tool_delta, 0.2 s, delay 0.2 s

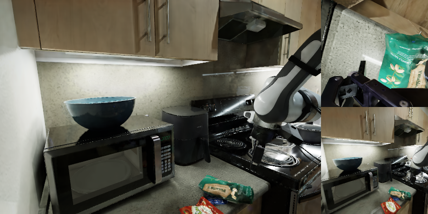R 365 329 584, -11 98 15, -56 6 -83, 88. Camera 468, 0 15 99, 100 3 0

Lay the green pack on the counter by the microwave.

R501535500500495494500
